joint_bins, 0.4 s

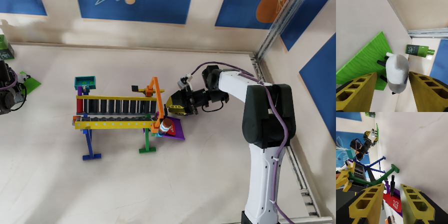R joints 4 135 98 -55 -67 -3, 420 -120 55, -9 91 -39, 5 -39 -92, 29. L joints 9 119 67 15 -12 -97, 527 428 44, 74 33 -59, 54 22 81, 61. Camera -1 -2 699, 53 -14 -84, -8 -99 12

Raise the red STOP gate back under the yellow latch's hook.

132 126 121 144 128 140 78 126 114 117 125 127 127 170
